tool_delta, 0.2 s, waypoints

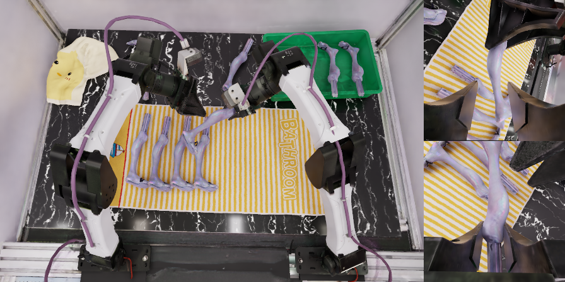R 54 778 335, -76 57 -30, -49 -22 84, 30. L -29 743 337, 86 51 0, 36 -61 -71, 49. Camera 911, 1 95 31, 100 -1 0

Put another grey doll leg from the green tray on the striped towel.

R501500498500499500470 L488497529500501501501
